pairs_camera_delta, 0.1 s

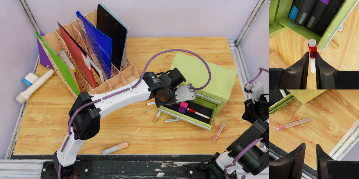R 460 105 894, -34 1 94, 82 -49 30, 21. L 128 51 949, 40 24 88, 6 95 -29, 11. Camera 972, -1 -51 -86

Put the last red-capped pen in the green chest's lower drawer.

R: position x=+0 y=+0 z=+0 rotation rx=+0.0 ry=-0.1 rz=+0.1 grip=+1 | L: position x=+27 y=+5 z=-15 rotation rx=-0.1 ry=+2.6 rz=+2.9 grip=-11
